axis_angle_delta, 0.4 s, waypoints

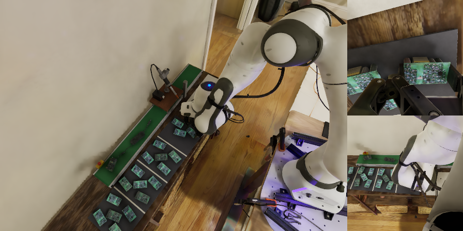R 479 -21 23, 5 18 -98, -96 29 1, 61. Camera 311 430 993, 27 -43 -86, -85 -53 0

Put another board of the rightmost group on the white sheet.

position: -0.2 -1.1 4.7; rotation: -0.71 0.21 -0.67 0.8; gripper: 2.1
